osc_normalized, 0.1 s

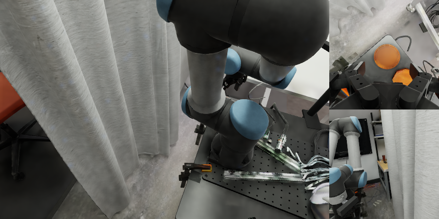R 72 -264 71, -1 1 -100, -67 -75 0, 81. Camera 96 429 734, 24 -58 -78, -92 -38 0

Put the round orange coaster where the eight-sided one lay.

[0.000, -0.001, -0.025, 0.000, 0.000, 0.000, -0.89]
